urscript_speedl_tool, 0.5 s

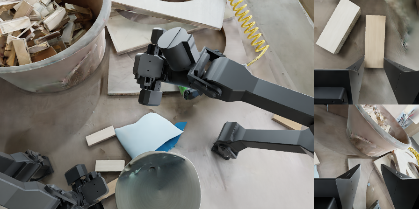R -42 469 314, -70 53 48, 20 -51 84, 39. L -169 696 -12, 30 94 14, 51 -3 -86, 30. Camera 715, 2 92 39, 100 -2 0

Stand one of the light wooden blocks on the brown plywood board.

speedl(in_tool([-0.030, -0.035, 0.014, -0.09, 0.16, -0.64]), a=5) # right
rq_move(140) # right
speedl(in_tool([0.002, 0.000, -0.009, 0.00, 0.01, 0.01]), a=5) # left
rq_move(190) # left
